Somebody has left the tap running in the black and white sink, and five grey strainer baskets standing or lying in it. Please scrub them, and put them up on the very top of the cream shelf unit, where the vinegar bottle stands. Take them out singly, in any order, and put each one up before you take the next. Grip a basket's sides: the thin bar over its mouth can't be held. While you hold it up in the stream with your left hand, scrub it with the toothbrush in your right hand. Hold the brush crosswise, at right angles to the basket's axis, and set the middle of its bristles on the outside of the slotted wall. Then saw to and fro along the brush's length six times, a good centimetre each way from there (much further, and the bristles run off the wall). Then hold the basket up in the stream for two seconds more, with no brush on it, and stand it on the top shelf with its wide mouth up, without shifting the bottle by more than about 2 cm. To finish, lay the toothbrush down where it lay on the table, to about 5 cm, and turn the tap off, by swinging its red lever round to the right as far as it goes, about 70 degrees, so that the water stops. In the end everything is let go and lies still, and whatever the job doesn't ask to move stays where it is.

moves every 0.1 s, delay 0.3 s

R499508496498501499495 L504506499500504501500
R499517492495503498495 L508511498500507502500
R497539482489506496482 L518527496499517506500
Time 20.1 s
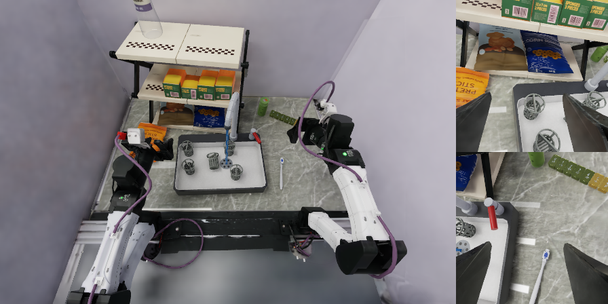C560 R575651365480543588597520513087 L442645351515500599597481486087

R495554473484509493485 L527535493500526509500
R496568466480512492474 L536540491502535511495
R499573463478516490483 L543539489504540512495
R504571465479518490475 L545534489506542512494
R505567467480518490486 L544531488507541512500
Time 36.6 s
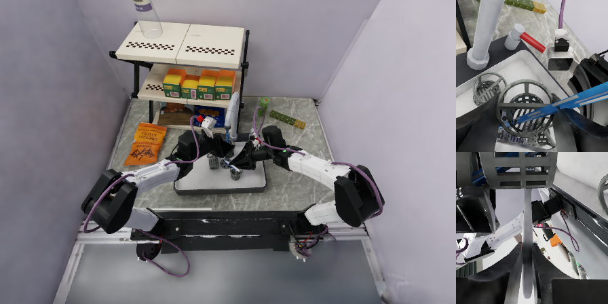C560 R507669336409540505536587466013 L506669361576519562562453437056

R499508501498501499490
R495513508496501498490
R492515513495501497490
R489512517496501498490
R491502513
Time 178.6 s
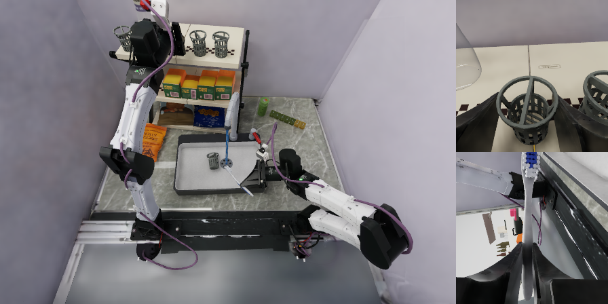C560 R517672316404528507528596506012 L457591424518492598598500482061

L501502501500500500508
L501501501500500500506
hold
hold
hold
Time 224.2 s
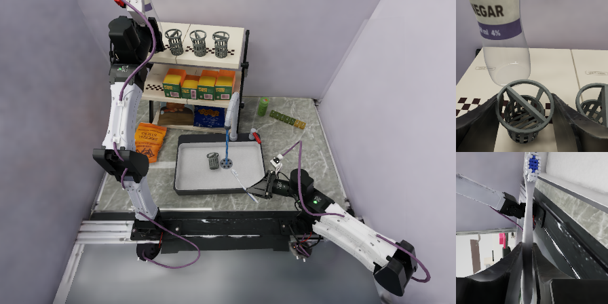C560 R523674312410526534532594513012 L437589426504491600600500496057

L495498495500498500492
L495491494501498500491
L497490494502499500493
L498490494
L499489494
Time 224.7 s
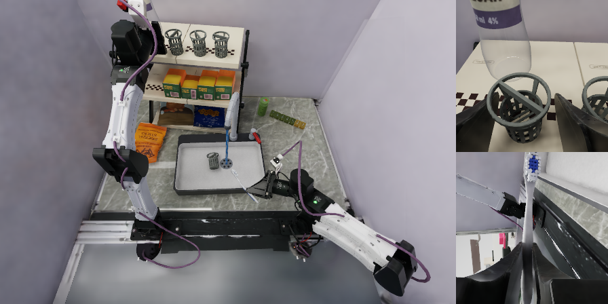C560 R523674312410526534532594513012 L437593427503495600600500497064

L500489494
L500493497502500500508
L500497500501500500508
L500501502500500500507
L500502503
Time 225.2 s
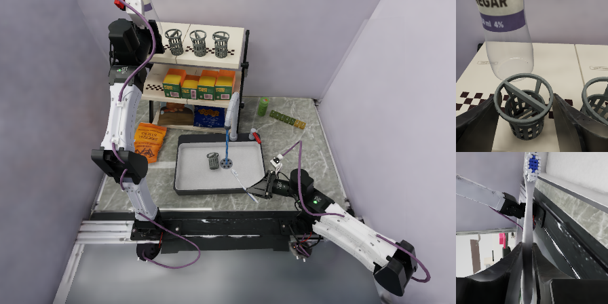C560 R523674312410526534532594513012 L436591425503494600600500497062

L500502503
L501501502
L500501502
L500501502
L501501502
L500501502
L500502503
L501504503
L501505503
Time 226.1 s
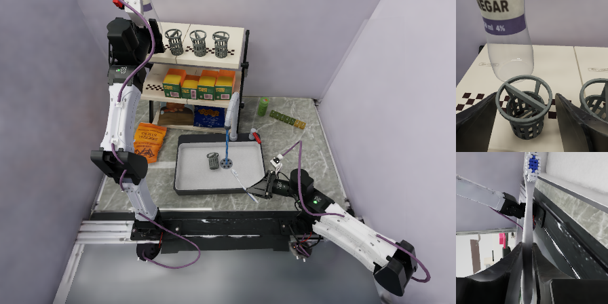C560 R523674312410526534532594513012 L436590424503493600600500497069

L500507504
L501507504
L501506503
L500504502
hold
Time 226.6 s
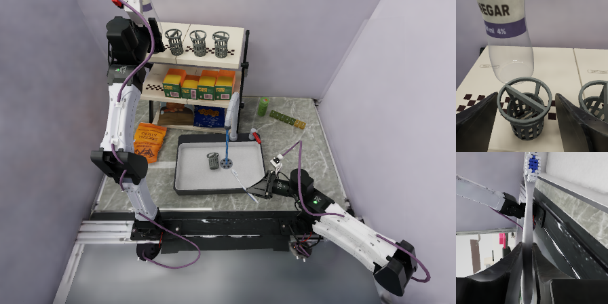C560 R523674312410526534532594513012 L436589424503492600600500497069

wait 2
L500501496
L500500492
L500500480
L500493466
L501482447503500499500
L502469435505499499500
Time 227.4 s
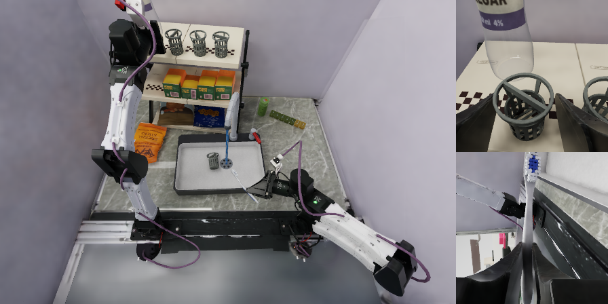C560 R523674312410526534532594513012 L436594426503496600600500497069

L510478425497498498500
L516497422487497497500
L525526423474497496507
L529551426465496495507
L529572435458495494506
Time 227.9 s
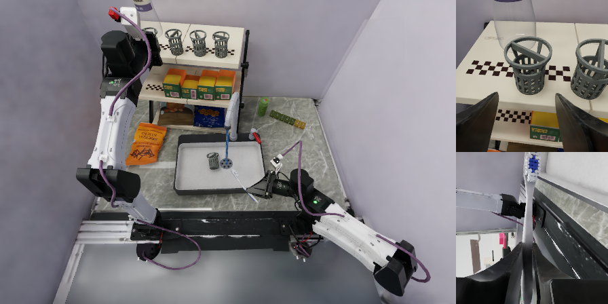C560 R523674312410526534532594513012 L436593408500500600600500500069

L529579439457493495500
L529580446458492495500
L530581452460491495500
L531584462461491495500
L532586469462490496500
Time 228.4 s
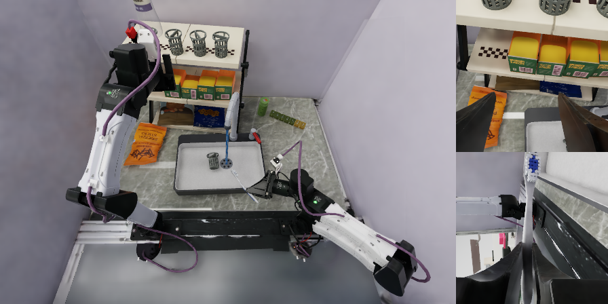C560 R523674312410526534532594513012 L449608385500537593600497501076

L533587473463491496500
L534587474464491497500
L535587474464491497500
L537584473465492496500
L539582473465492495500
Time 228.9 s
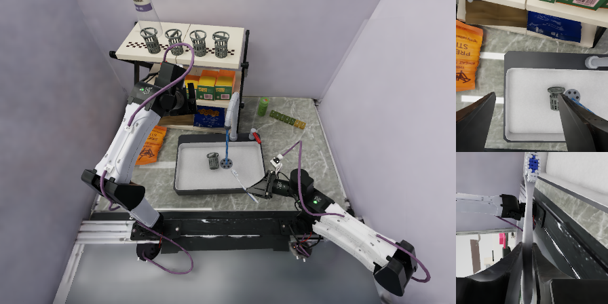C560 R523674312410526534532594513012 L463637374498574568600495509076

L539581471465493495500
L538574472466493495500
L536569471468494496500
L529554473473494496500
L524540475478495497500
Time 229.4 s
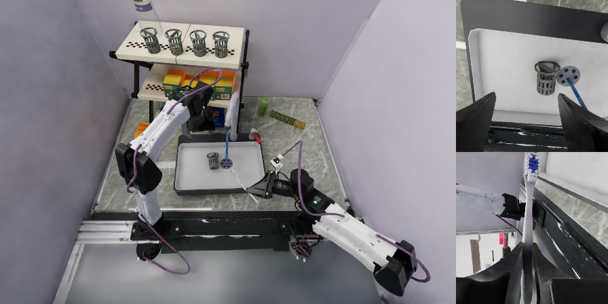C560 R523674312410526534532594513012 L477669370496594533599498517076

L517523478483496497500
L513513481487497498500
L509505484491498499500
L506499486493498499500
L504496486495498500500
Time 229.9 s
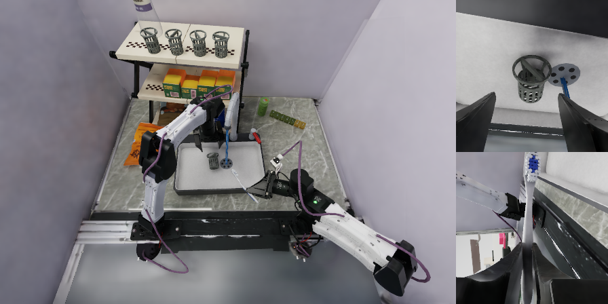C560 R523674312410526534532594513012 L486689366498600508598500522076

L503496486495499500500
L502497487495499501500
L502497487495499501500
L502497488495499501500
L501498491496499500500
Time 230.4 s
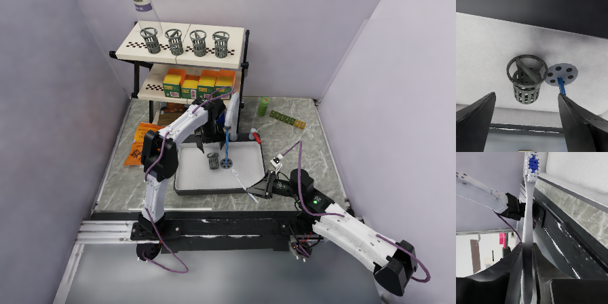C560 R523674312410526534532594513012 L487690365500600505597499522076

L499499495
L499501498
hold
hold
L499501501
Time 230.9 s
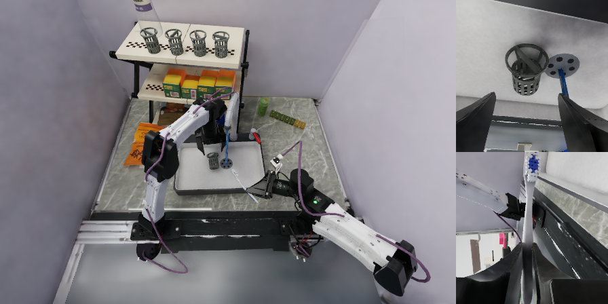C560 R523674312410526534532594513012 L488689362500600501597500523076

L499501501
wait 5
L500506501501501500500
L500512501501502500500
L500523501501504501500
L500530503501505500500
L500533504502506500500
L501533506502506500500
L501530506502505500500
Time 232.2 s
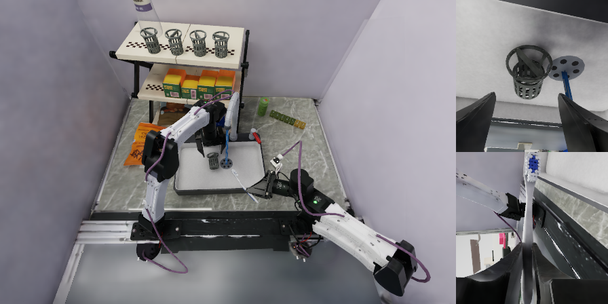C560 R523674312410526534532594513012 L487692361499600499597501523076

L501526506502504500500
L501519504502503500500
L500514504502503500500
L500509503502502500494
L499507502502502500494
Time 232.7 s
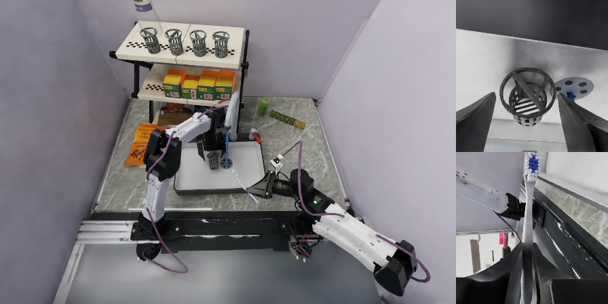C560 R523674312410526534532594513012 L487703361499600499598502520076

L498506501501502500495
L498505501
L499503501
L499503500
L499503500500502501460
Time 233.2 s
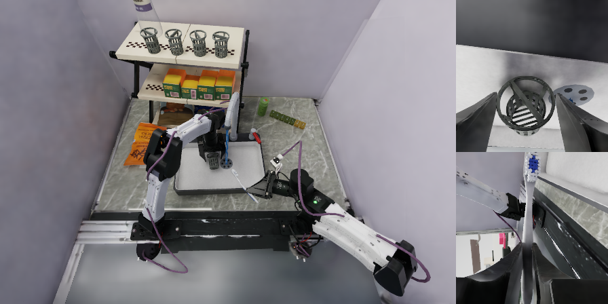C560 R523674312410526534532594513012 L488705362499600500598501519071

L498502500500502501460
L499500501500501501460
L499501501500500501460
L500500500500500500460
L500500500500500500460
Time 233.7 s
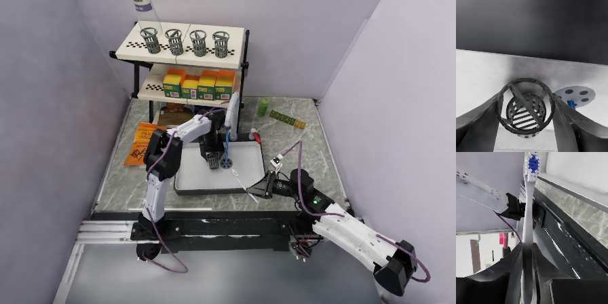C560 R523674312410526534532594513012 L488706362500600501598500518058

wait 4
L500497500
L499494500
L499478501502501500490
L500463502505502498490
L499458503515508495490
L497456503525513492490
L496460503533517489490
L500465508539519486490
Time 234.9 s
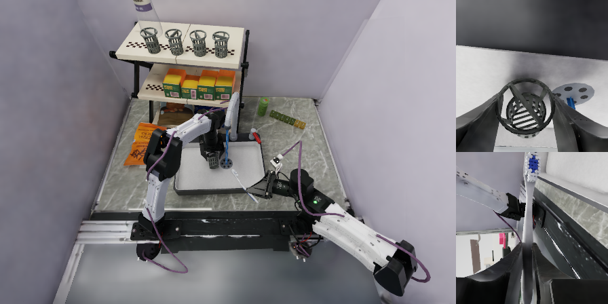C560 R523674312410526534532594513012 L488704362500600501599500516058

L507472517542520485490
L509478521542521485490
L512476524543521484490
L514472525544522483490
L517465525546522482490
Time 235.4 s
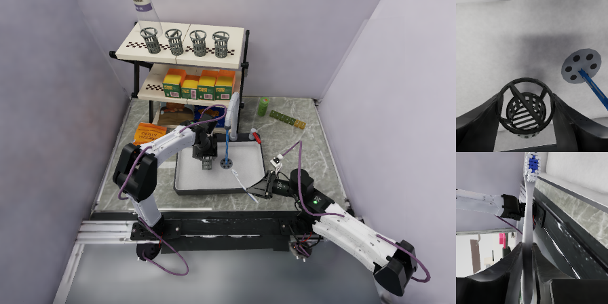C560 R523674312410526534532594513012 L482696358513595529599488496058

L520460525546522481490
L525455523547522480490
L527450521547522480490
L534443516547523480490
L540435512547523479490
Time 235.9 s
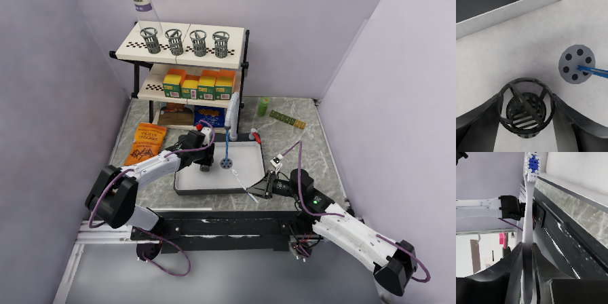C560 R523674312410526534532594513012 L482697358536574557592482465058

R497502505501500500490 L551426506546522480490
R495504509502499500490 L560420500544521480490
R490509519505498501490 L560422495539519482490
R485511527509497502490 L551432494533515484490
R482509534511497503490 L534448496524510488490
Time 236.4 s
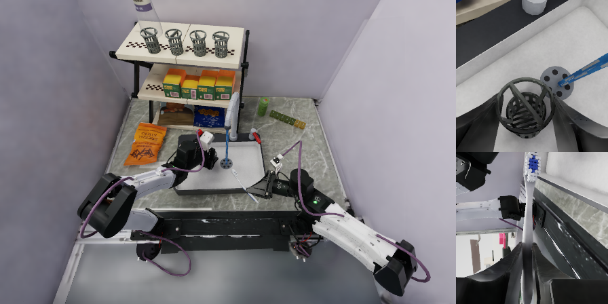C560 R523675312410526534532594513012 L491689360560539570578489439058

R480505535513496505490 L524457497519507490490
R479494534513496506490 L515464499514505491490
R478483534513497507490 L511469500511503492490
R479473532514498508490 L509473500509503493490
R483476528512498507490 L508475499508503494490
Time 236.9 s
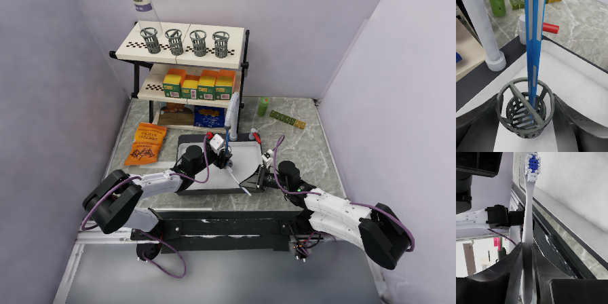C560 R517685322410531532536593512012 L506676358574514566567499426058

R490486520508499504490 L508476499508503494490
R494491515505499503490 L508477498507503494490
R497493509505499502490 L507479498506503494490
R499494507504500502490 L506483499505502496490
R500495504504500501490 L503487500503501497490
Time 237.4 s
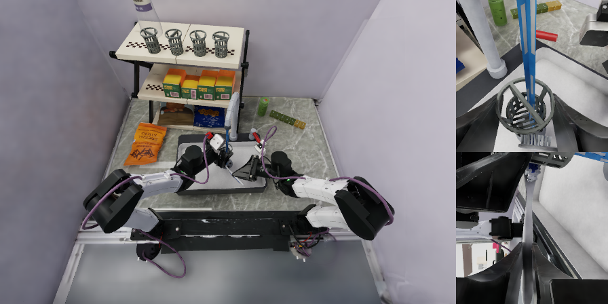C560 R510681332408524532531593520012 L507673358574510566567501425058

R501495504503500501490 L502491500
R501496503 L501494501
R501496503 L500495501
R501496503 L500497500
R500496502
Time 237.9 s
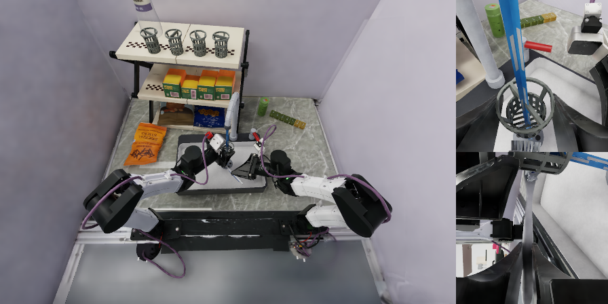C560 R510680333408522532530593521012 L508670358576504565565502424058

R500497501
hold
hold
hold
L499502500
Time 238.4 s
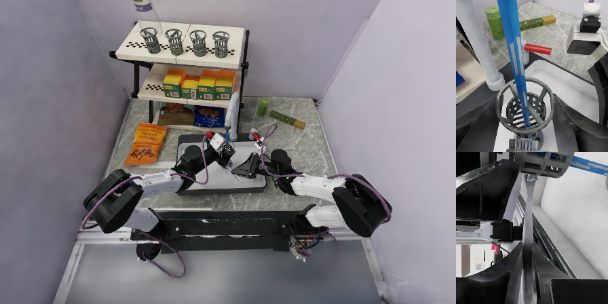C560 R510679334408521533530593523012 L509669358576504565565502424058

L499503500
L499503500
L499503500
L499503500
L499503500
L499503500
L499502500
L499502500
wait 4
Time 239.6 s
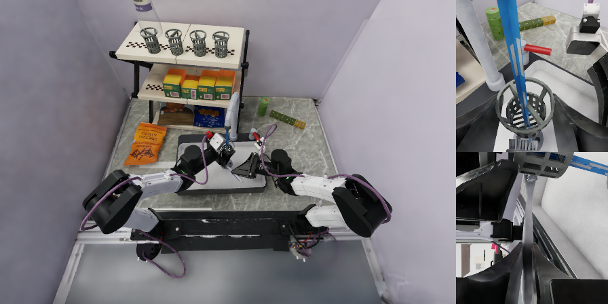C560 R510679334408521533530593523012 L508668358576504565565502424058

R501500501
R502500501
R503499502500502501490
R503499502
R503499501500502501490
R503501501
R503501500
R503502500
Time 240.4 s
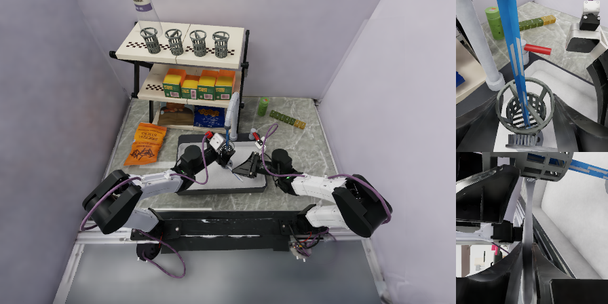C560 R510679335408521534529593523012 L508668358576504565565502424058

R503502500
R503502500
R503502500
R502502500
R501503500
R501503501
R501502501
R501502501
